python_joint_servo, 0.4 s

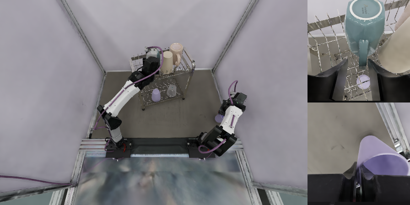R joints -40 65 53 -51 -6 -7, 195 -452 140, 41 -20 -89, -53 -85 -5, 5. L joints -44 103 119 -39 -40 -15, 416 41 394, 95 -4 -31, -4 -100 0, 42. Camera -167 12 965, 49 3 -87, 0 -100 -3
right.servo_j([-0.706, 1.142, 0.932, -0.886, -0.105, -0.116])
right.gripper.move(0.005)
left.servo_j([-0.771, 1.794, 2.079, -0.682, -0.695, -0.267])
left.gripper.move(0.042)

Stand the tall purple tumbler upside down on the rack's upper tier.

right.servo_j([-0.526, 1.000, 0.879, -0.847, -0.198, 0.153])
right.gripper.move(0.000)
left.servo_j([-0.840, 1.724, 2.067, -0.819, -0.722, -0.319])
left.gripper.move(0.041)
